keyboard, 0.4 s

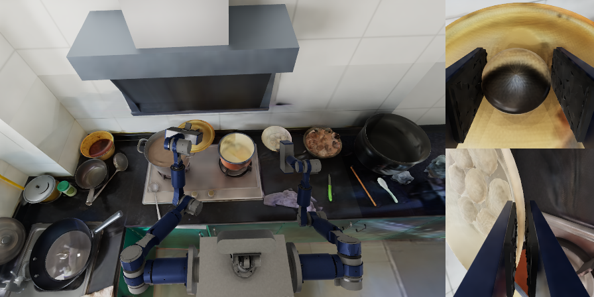R 285 1123 694, -7 71 70, 5 71 -71, 5. L -176 966 724, 18 68 71, 97 0 -25, 42. Camera 1338, -2 84 54, 100 3 0

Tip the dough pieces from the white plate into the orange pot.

R> a76 r30 w5 i1 q12 l1 x5 L> x42
